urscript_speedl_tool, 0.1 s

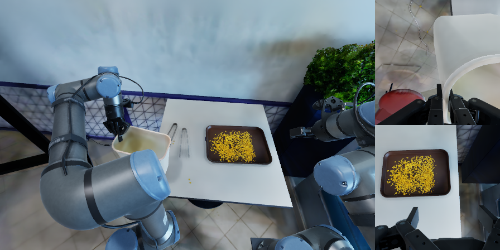R 462 541 413, 4 88 47, 100 -2 -6, 87. L -314 653 477, 0 90 -44, 96 -12 -26, 8. Camera 1702, 1 76 65, 100 -1 0

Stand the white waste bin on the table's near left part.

speedl(in_tool([0.000, 0.000, 0.000, 0.00, 0.00, 0.00]), a=5) # right
rq_move(0) # right
speedl(in_tool([0.125, 0.257, 0.051, 0.04, -0.02, 0.09]), a=5) # left
rq_move(254) # left
